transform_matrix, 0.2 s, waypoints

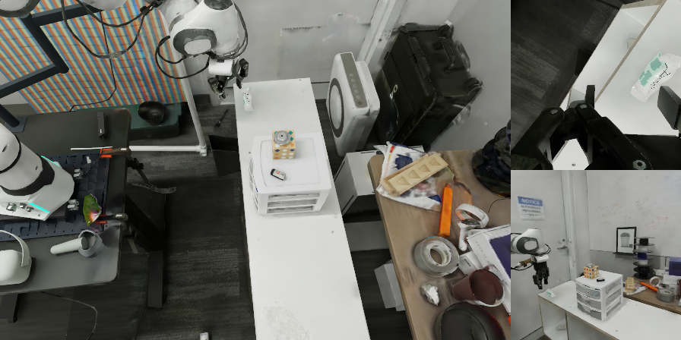R 556 321 398, 3 4 -100, 83 56 4, 63. Camera 593 -421 1263, 3 45 -89, 100 -6 0
matrix: -0.556 0.831 0.026 0.556 0.831 0.555 0.039 0.321 0.018 0.043 -0.999 0.398; gripper: 0.063

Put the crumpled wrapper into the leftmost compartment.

matrix: -0.323 0.946 0.003 0.611 0.946 0.323 0.002 0.346 0.000 0.004 -1.000 0.362; gripper: 0.064
